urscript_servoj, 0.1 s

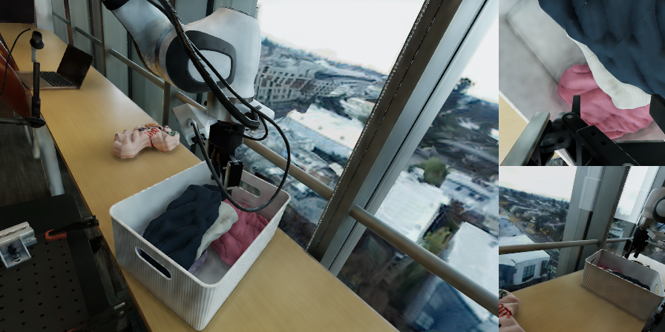R joints 3 14 -6 -120 -3 137 11, 591 -38 221, 5 -5 -100, 20 98 -3, 69. Camera 304 -414 552, 61 63 -49, 78 -58 22
servoj([0.0496, 0.2495, -0.1039, -2.0947, -0.0469, 2.3981, 0.1900])
rq_move(54)

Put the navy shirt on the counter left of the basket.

servoj([0.0457, 0.2801, -0.0843, -2.0344, -0.0131, 2.3324, 0.1346])
rq_move(55)
